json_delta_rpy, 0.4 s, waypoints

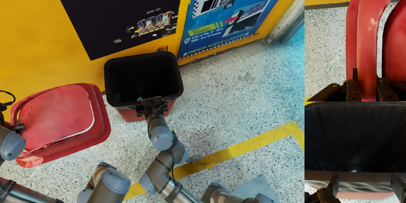R 498 55 497, 71 28 -65, 36 -93 0, 76. L 238 586 553, 11 19 -98, 50 -86 -11, 20. Camera 139 -19 1381, 38 6 -92, 16 -99 0

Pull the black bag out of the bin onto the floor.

{"right": {"position": {"x": -36.3, "y": -8.1, "z": -66.1}, "rotation": {"roll": 5.7, "pitch": -13.5, "yaw": -2.6}}, "left": {"position": {"x": 0.1, "y": 0.0, "z": 0.0}, "rotation": {"roll": 0.0, "pitch": 0.0, "yaw": 0.1}, "grip": 0.00}}
